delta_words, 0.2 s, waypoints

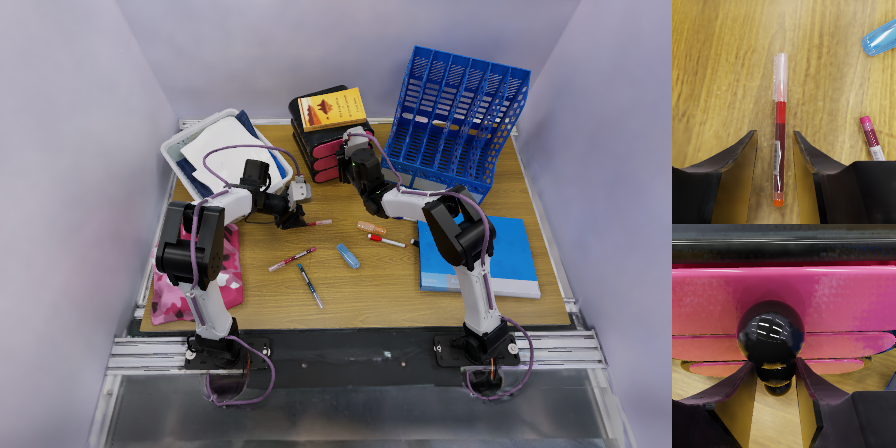R 25 859 685, -34 28 90, 93 -1 36, 30. L -94 910 524, 80 57 15, 18 1 -98, 29. Camera 953, 0 87 48, 100 0 0

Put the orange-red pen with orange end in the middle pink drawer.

R up 3 near 12 cw 3 close 30 L right 5 down 26 near 3 tipnear 1 ccw 1 open 1
